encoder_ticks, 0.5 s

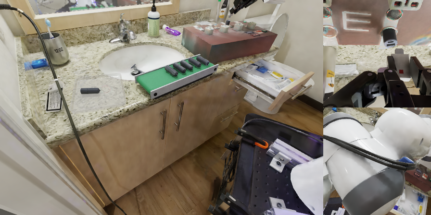R joints -60 28 -4 -97 48 146 -67, 672 394 163, 24 54 -80, -85 52 10, 23. Camera -309 314 354, 65 30 -70, 45 -89 4
1364,2369,2005,946,2591,3712,1288,23

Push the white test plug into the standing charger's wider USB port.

1335,2385,2042,952,2630,3743,1148,0
